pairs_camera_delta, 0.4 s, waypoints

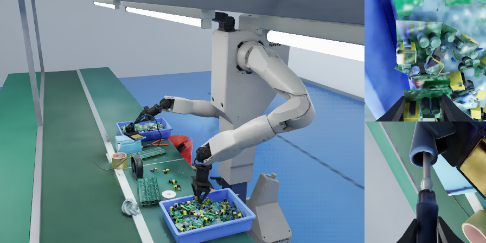R -273 -6 2189, -82 49 29, 50 87 -3, 20. L 76 351 1592, -12 97 21, 25 23 -94, 35. Camera 960, 0 -94 -34

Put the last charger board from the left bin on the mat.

R: position x=-3 y=+0 z=+4 rotation rx=+0.4 ry=+0.2 rz=+0.2 grip=-20 | L: position x=+1 y=-29 z=-12 rotation rx=+0.2 ry=+0.1 rz=+0.0 grip=-35
